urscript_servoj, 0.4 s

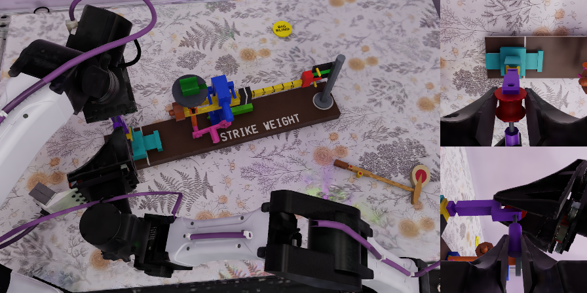R joints 78 130 87 41 64 -88, 272 178 191, 97 25 -1, 1 -1 100, 14. L joints -26 92 86 -61 -17 -33, 332 186 183, 49 10 -87, 19 -98 0, 29. Camera -47 19 813, 42 -2 -91, -7 -100 -1
servoj([1.3640, 2.2681, 1.5195, 0.7202, 1.1098, -1.5395]) # right
rq_move(213) # right
servoj([-0.4514, 1.6033, 1.5092, -1.0567, -0.3043, -0.5692]) # left
rq_move(170) # left

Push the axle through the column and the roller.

servoj([1.3445, 2.2700, 1.5260, 0.7091, 1.0815, -1.5465]) # right
rq_move(255) # right
rq_move(255) # left
